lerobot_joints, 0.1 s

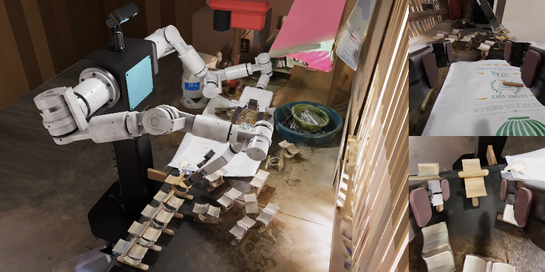R joints -166 -103 -115 21 40 124 -164, 384 -146 153, -64 15 -76, 21 98 2, 101. L joints -119 -72 79 -73 -91 111 75, 500 243 182, -3 -97 -25, -100 2 3, 101. Camera 826 -1243 1161, -28 78 -56, 94 34 0
{"right_j1.pos": -165.7, "right_j2.pos": -102.6, "right_j3.pos": -114.6, "right_j4.pos": 21.2, "right_j5.pos": 39.6, "right_j6.pos": 123.9, "right_j7.pos": -164.2, "right_grip.pos": 100, "left_j1.pos": -119.3, "left_j2.pos": -71.8, "left_j3.pos": 78.6, "left_j4.pos": -73.2, "left_j5.pos": -90.6, "left_j6.pos": 110.8, "left_j7.pos": 74.5, "left_grip.pos": 99}

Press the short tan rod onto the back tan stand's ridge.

{"done": true}
